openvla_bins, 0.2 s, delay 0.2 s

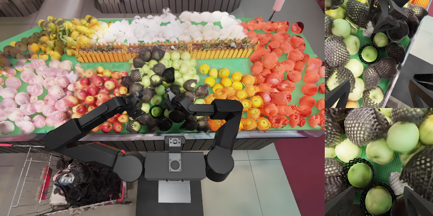R 34 -44 1142, -47 -7 88, 72 -61 34, 66. L -122 -4 991, 57 7 82, 48 78 -40, 79. Camera 1121, -1 -46 -89

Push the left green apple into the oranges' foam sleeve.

133 127 119 132 126 131 179 128 128 128 128 128 128 203
